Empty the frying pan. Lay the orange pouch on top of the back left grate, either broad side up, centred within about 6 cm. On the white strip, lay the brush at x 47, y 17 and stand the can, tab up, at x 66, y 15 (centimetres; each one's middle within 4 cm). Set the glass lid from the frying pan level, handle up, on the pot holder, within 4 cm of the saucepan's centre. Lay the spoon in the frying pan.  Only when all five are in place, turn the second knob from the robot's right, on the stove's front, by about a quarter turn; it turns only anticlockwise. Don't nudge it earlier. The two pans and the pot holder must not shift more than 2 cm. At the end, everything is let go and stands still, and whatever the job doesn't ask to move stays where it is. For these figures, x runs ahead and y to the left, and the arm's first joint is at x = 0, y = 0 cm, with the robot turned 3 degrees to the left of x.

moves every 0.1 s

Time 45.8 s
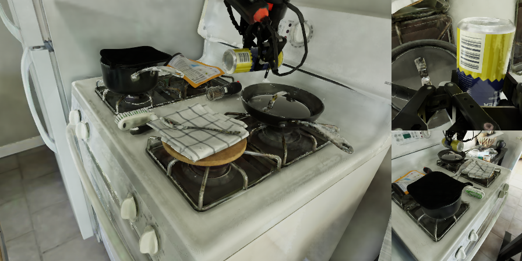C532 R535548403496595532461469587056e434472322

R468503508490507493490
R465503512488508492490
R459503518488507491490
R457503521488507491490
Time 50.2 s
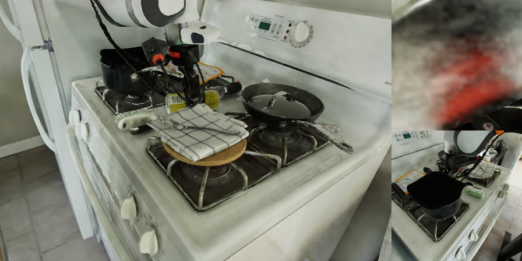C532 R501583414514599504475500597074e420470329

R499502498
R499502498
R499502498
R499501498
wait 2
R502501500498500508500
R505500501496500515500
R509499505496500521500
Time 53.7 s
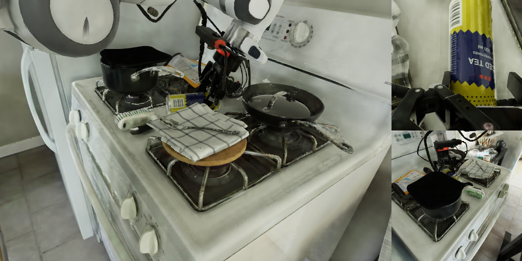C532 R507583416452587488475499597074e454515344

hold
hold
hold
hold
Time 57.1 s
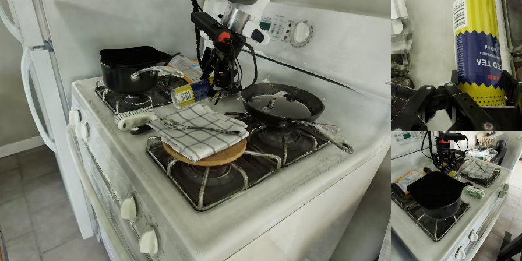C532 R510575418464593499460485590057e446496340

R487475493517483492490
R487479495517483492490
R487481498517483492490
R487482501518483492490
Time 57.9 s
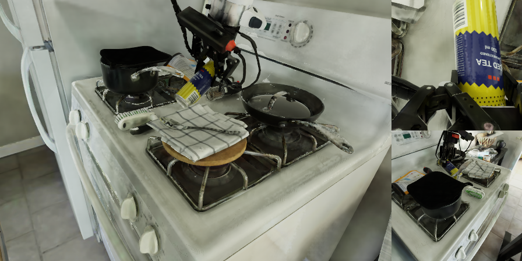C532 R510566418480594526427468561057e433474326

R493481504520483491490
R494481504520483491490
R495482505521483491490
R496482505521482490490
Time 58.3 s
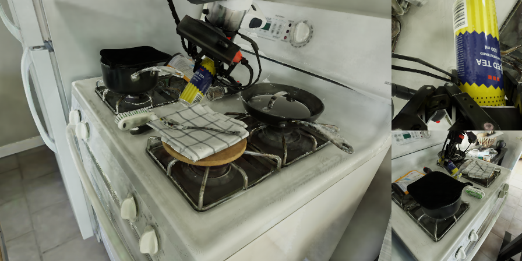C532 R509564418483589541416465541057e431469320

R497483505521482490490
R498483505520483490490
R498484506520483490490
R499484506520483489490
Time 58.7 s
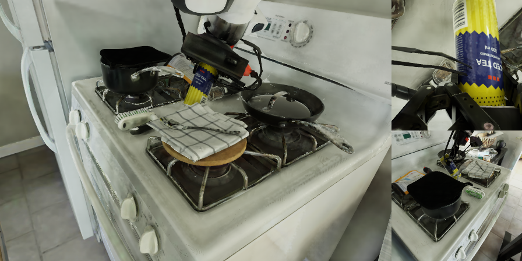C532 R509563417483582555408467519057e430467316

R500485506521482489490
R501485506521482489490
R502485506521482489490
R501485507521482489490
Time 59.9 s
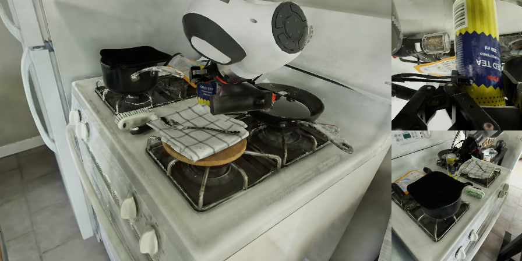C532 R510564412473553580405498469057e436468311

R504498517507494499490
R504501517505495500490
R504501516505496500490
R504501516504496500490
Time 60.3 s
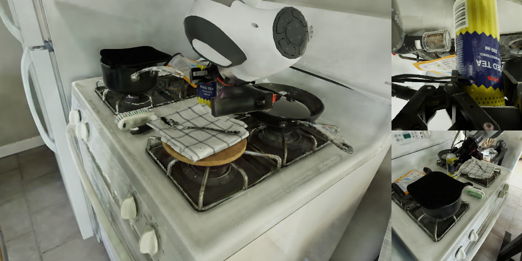C532 R510564413473552581405499468057e437469311

R504501515504496501490
R504501515503496501490
R504501515503496501490
R504501515503496501490
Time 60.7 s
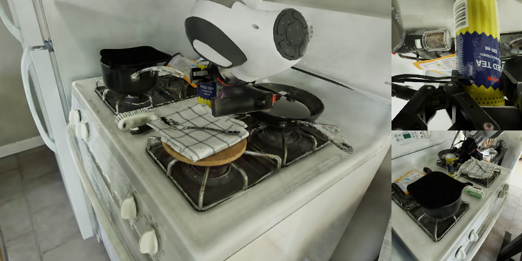C532 R510564414472551581405499468057e437469312

R504501513503496500490
R504501509502497500490
R503501507
R503501505
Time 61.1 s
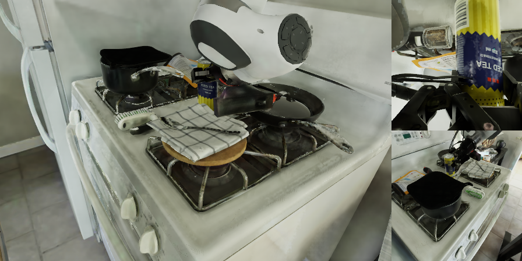C532 R511564415470549582406499466056e439471312

R502501504
R502501503
R502501503
R502501502
R502501502
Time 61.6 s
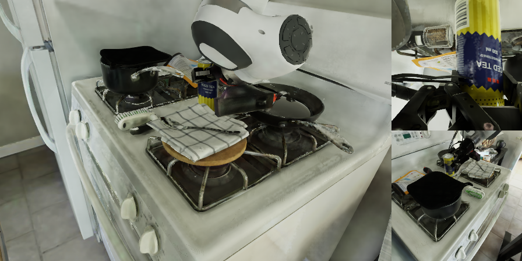C532 R511564416470549582406499466056e440471313

R501501502
R501501501
R501501501
hold
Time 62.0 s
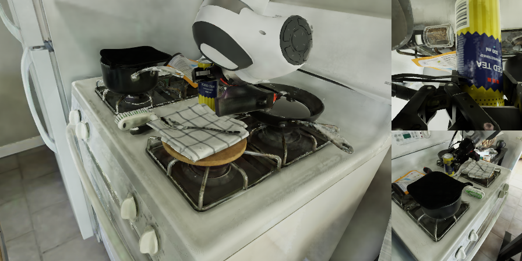C532 R511564417469549582406500465056e440471313

hold
hold
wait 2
R501501499499500499526
R501501499499500499526
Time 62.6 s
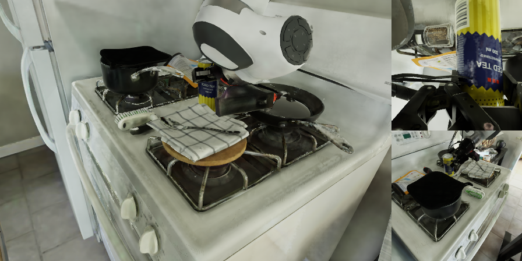C532 R511564417469549582406500465060e440472313

R501501499499500499526
R501498500500500500518
R501494500500501500509
R501492500
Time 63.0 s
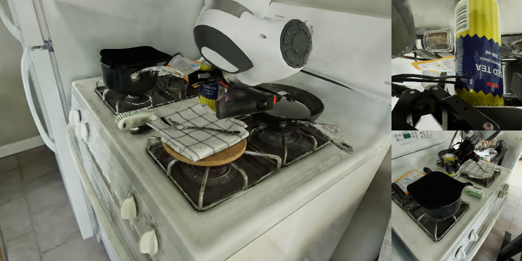C532 R511565417469549581407500464082e441472313

R500493500
R499494499
R498495499
R498496498
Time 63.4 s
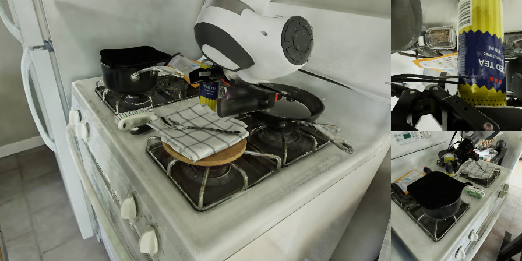C532 R512564417469549581407501465082e441472313

R498498498
R498499498
R503489484
R508478471
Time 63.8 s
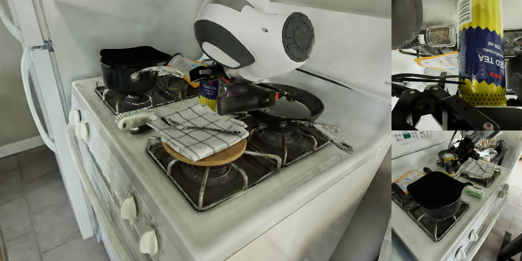C532 R512563416470550582406500466082e440471312

R513473465497503501500
R514470464495506503500
R513476471492510504500
R511482479489513505500
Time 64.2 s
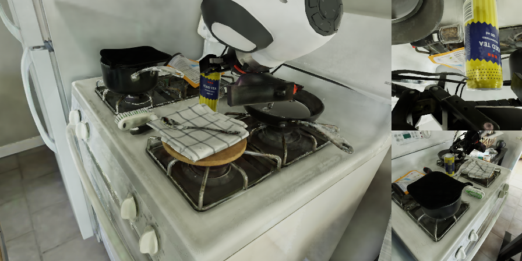C532 R519555406476554581404497474082e436468308

R512488485487516505494
R514492488485518505494
R515494490485519505500
R516495490485520505500
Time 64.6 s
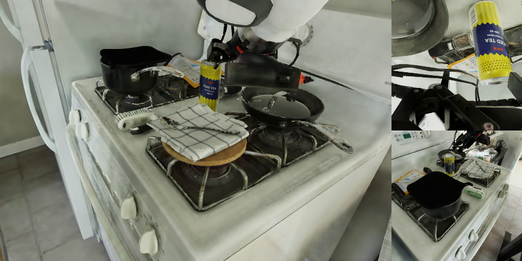C532 R524551402488565575401489493076e431465307

R518496491485520506500
R518496491484520506500
R520497492484520506491
R522496494485520505491
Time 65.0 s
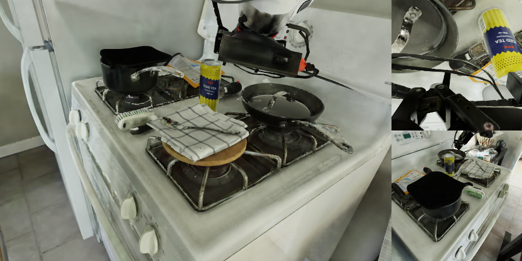C532 R530549399499576565403485517069e428463307

R524497497485520505494
R525498498485520505500
R526499499485520505493
R528501500485520505493
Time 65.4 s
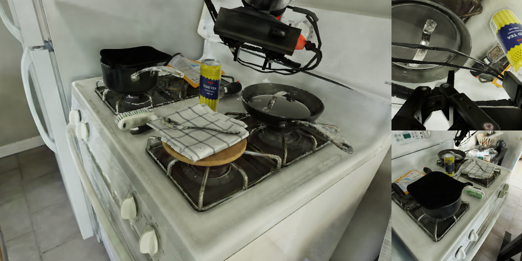C532 R535546397508585551409485539062e428464308

R531503502485520506495
R532505503484520506500
R531507503483520507493
R531507503483520507493
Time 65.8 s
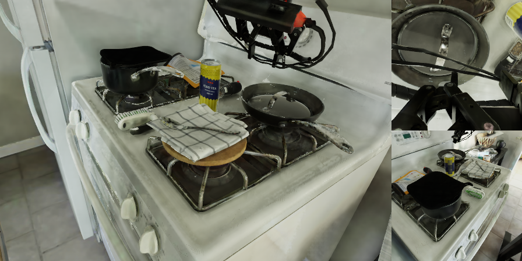C532 R542545396514592536421488560054e431466313

R523508503487514506495
R522507503488512505500
R521507502488512505500
R520506501488512505500
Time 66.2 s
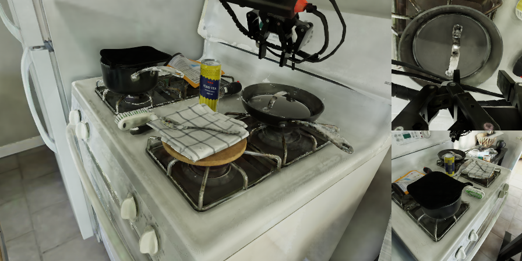C532 R547545395514596525431492572052e435470318

R516507503491508504500
R514507503491507504492
R513508502491507504492
R513507502490507504500
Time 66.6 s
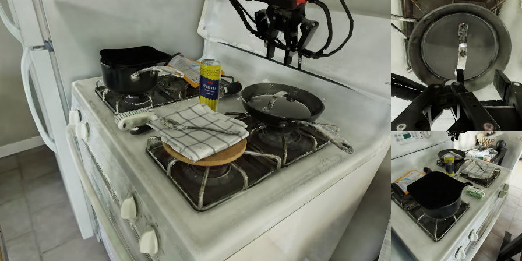C532 R551544395513598518437494578044e439474321

R513507502490507504500
R512507503490507503500
R510508503492505502500
R507508504494502502500
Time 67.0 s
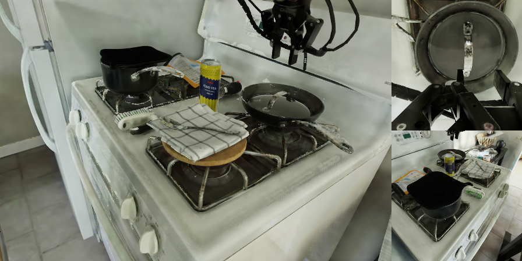C532 R553544395513599512443498582044e442478325

R504508503495500502500
R502508502496500502500
R501508501496500502500
R500508501496500502500
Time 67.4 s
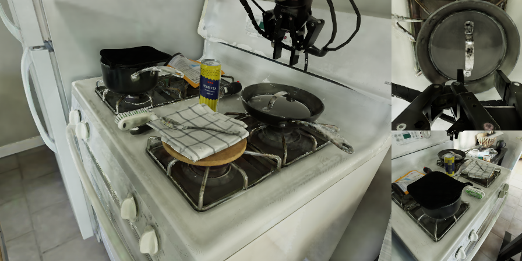C532 R554545395512599510444498583044e443480326

R500507502497499501500
R501504502
R500502501
hold
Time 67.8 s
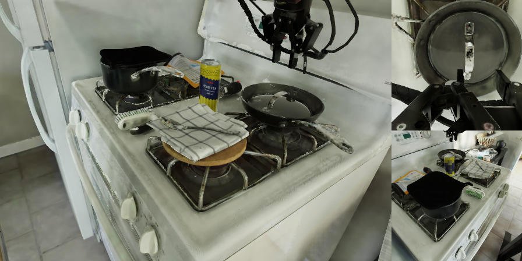C532 R554547396511599508443500582044e444482328

R500498499
R499498498
hold
hold
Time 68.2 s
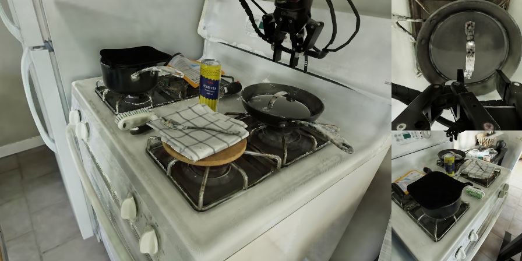C532 R554546396511599507443500582044e445482328

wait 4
R501515500
R503530502
R506539503
R508541506501498499500
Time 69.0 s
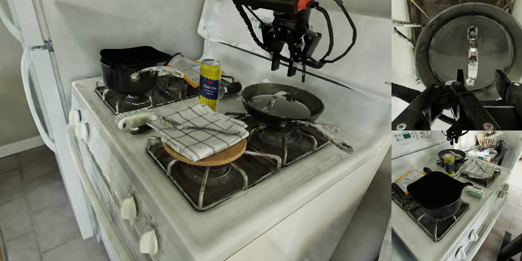C532 R554551395510599506443500582044e445483328

R509538508
R508531509502498499500
R507522508503499499500
R506517508503499499500
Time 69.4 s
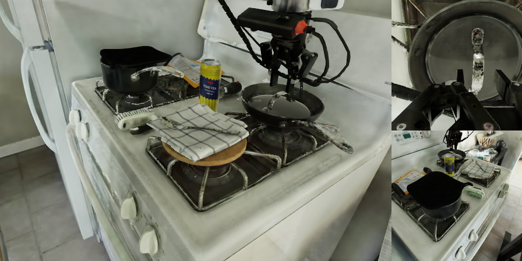C532 R556562396510599505443502582044e446486330

R505514507503499499500
R505513508503499499500
R505513508504499499500
R505514508504499499500
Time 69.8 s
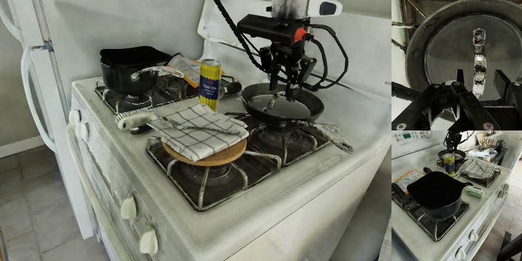C532 R556565396510599505442502582044e447486330

R505514507504500499500
R505514507503500499500
R504510507503500499500
R504507507504500500500
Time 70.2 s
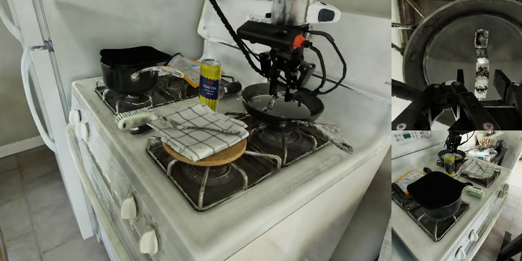C532 R556567396510599505442502582044e447487330

R504505507504500499500
R504504508504500499500
R503504507504500500500
R503503507504500500500
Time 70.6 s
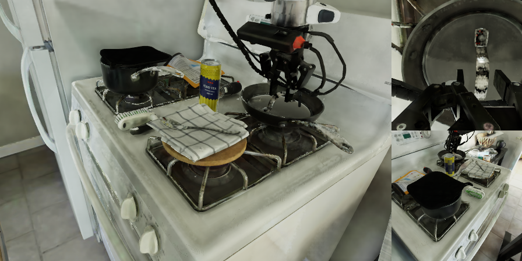C532 R557568396511599505442502582044e447487331

R503503506503500500500
R503503504
R502502502
hold
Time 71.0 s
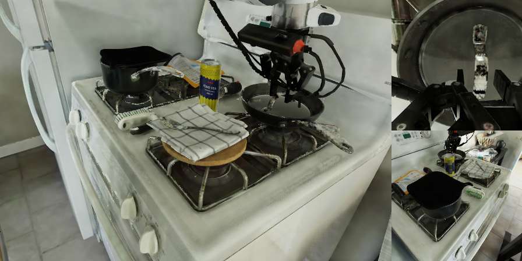C532 R557569397511599508442500582044e448488330

hold
hold
hold
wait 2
R500499501500500500460
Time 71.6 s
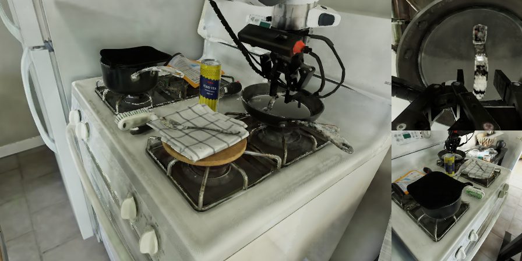C532 R557569398511599508442500582042e448488330

R500499501500500500460
R500499500500500500460
R500499500500500500469
R500499500500500500479
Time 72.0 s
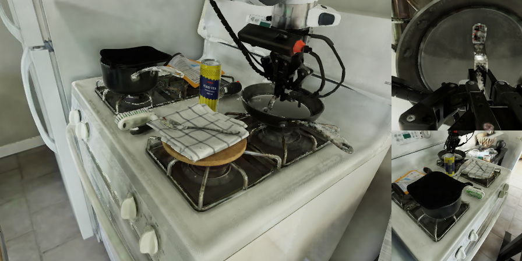C532 R557569398511599508442500582016e448488330

R500500500500500500484
R500500500500500500484
R500500500500500500484
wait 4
R499476499
R498452499
R498453498
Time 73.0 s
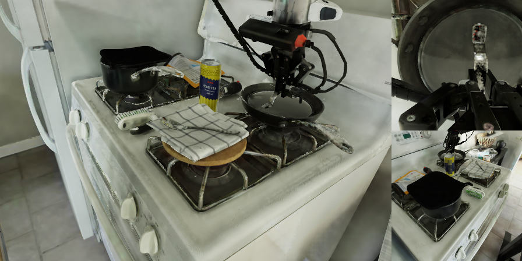C532 R558564398511599509442500581016e448488330

R497462496
R497477494
R497489494
R497494494
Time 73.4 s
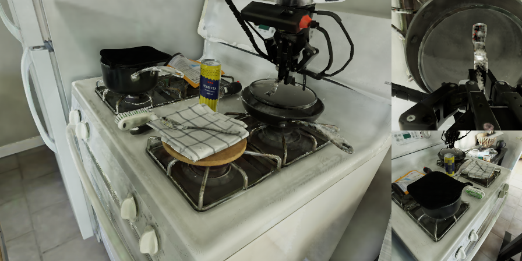C532 R558558399511599509442499581016e447486329

R497495495
R498494496
R498494496
R499495497
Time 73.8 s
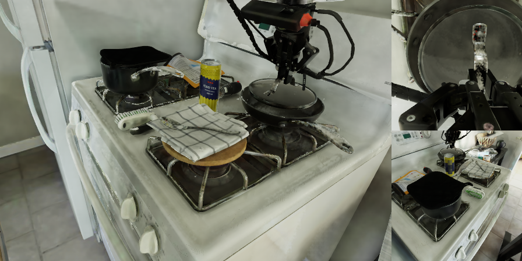C532 R557557398511599509442499581016e447486329

R499497498
R499499499
hold
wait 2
R490481503
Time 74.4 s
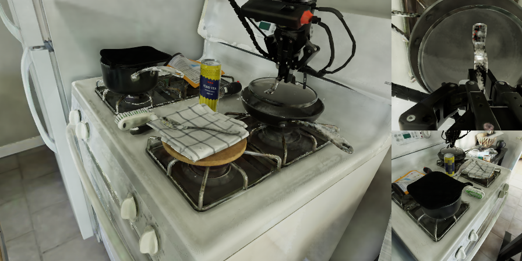C532 R557556397511599508442499581016e447485329

R480461507
R469447511
R462441514
R458453514
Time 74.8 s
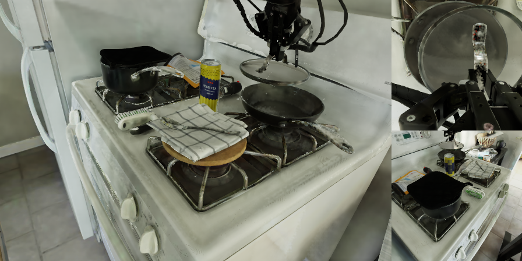C532 R549542401511599508442500581016e442481328

R457469514500499500490
R460485511
R459497511
R457502511
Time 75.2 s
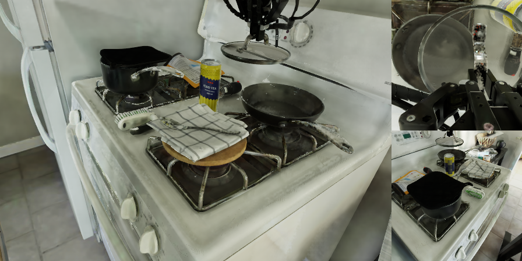C532 R537535406511599507441500581016e435475327

R455502512
R453501515501499499490
R453500516
R452500517502499499490
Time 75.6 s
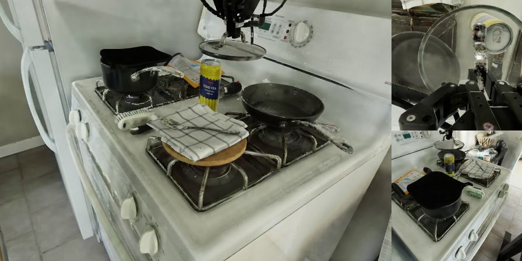C532 R525535410510599506441501580016e429471325

R453500516503499499490
R453500516503499499490
R454500516503499498490
R454499517502499498490
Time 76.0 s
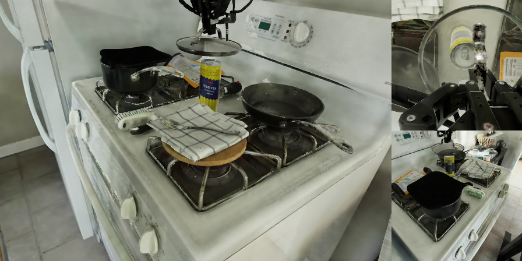C532 R509534415509599506440501580016e422466322

R454499517502498498490
R454499518503498498490
R455499518503499498490
R455499518503499499490
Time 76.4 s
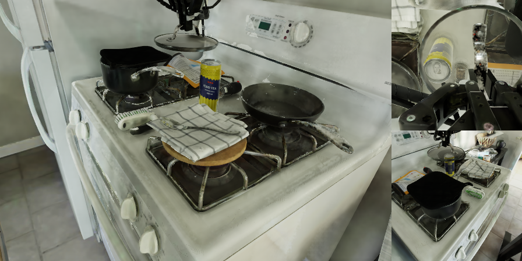C532 R494533421509599506438501579016e417464319

R456499517503499499490
R456499518503499498490
R456499518503499498490
R456499519502499498490
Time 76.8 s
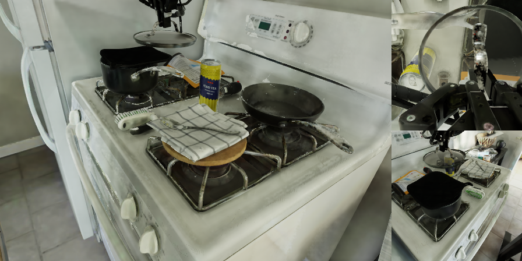C532 R481533426509599506437501578016e413462318

R456501519502499499490
R456502519503499499490
R461504517
R463511516503499499490
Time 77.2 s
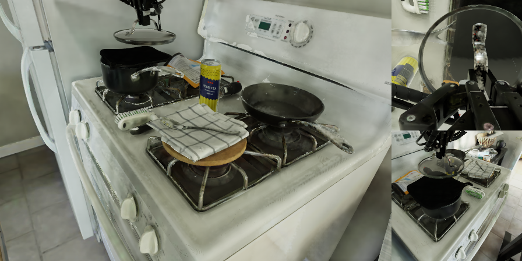C532 R468533430509599506437501577016e411461317

R467516516503499498490
R475516513
R480519511
R486519509
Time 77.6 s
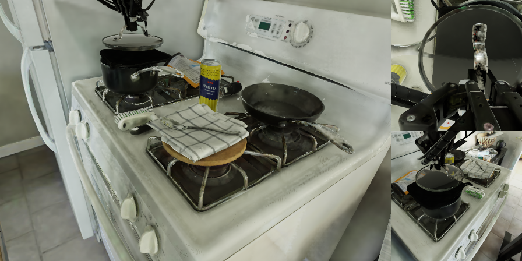C532 R459538434510599507436501577016e409461317

R489518508
R491516507
R493513508
R495511507
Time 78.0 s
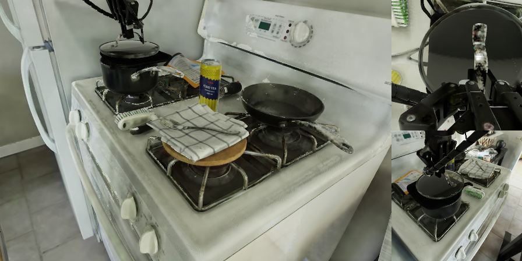C532 R456543434510599507436501577016e408461317

R497510507
R498511507
R499511507
R499512507
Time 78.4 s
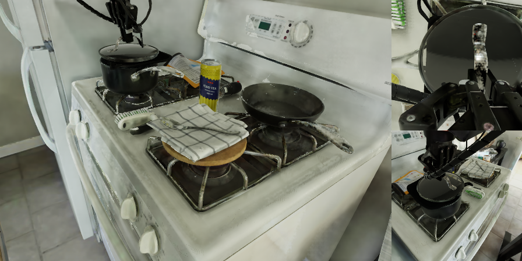C532 R455546434510599507436501577016e408461317

R499509508
R499507508502500499529
R500504508502500499529
R500503509502500499528
